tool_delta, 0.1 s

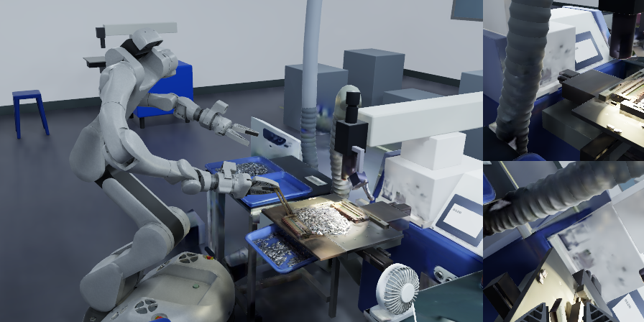R 123 732 1708, 91 23 34, 36 -84 -40, 23. L 44 620 1975, 89 33 -31, -33 1 -94, 119. Camera 811, 0 34 94, 100 0 0

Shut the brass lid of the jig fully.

R499532495500502519501
